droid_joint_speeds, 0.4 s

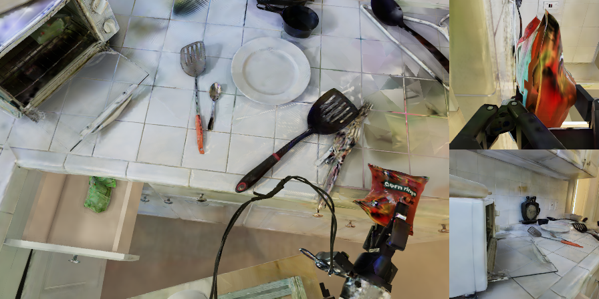R joints -77 -3 -16 -166 126 100 -77, 176 -444 60, 76 -65 -1, 1 1 100, 57. Camera 150 -62 755, 33 -8 -94, -23 -97 0

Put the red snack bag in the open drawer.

[0.00, 0.00, -0.01, 0.00, -0.01, -0.01, 0.00, 0.35]
